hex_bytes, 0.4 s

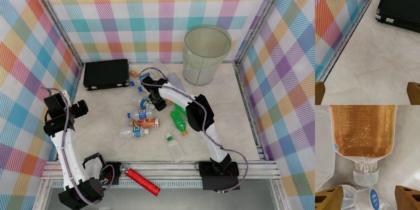R -17 914 533, -2 98 22, 58 19 -79, 54. L -418 719 394, -29 70 65, 91 0 42, 87. Camera 970, -1 87 50, 100 2 0

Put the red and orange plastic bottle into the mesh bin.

7FC8158AA7FD80E8026BB8008008008008008000ED
